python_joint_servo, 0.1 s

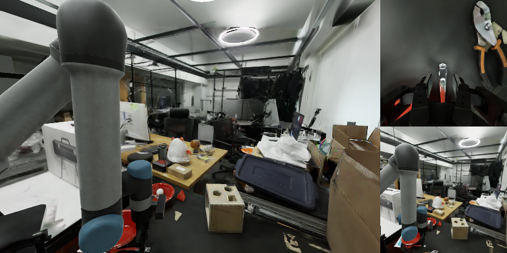R joints -193 -45 138 -183 -90 25, 400 45 43, 0 0 -100, -61 -79 0, 34. Camera 237 -381 556, 65 73 -19, 75 -66 2
arm.servo_j([-3.370, -0.789, 2.410, -3.189, -1.574, 0.430])
arm.gripper.move(0.034)

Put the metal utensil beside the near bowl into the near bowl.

arm.servo_j([-3.373, -0.716, 2.388, -3.239, -1.573, 0.427])
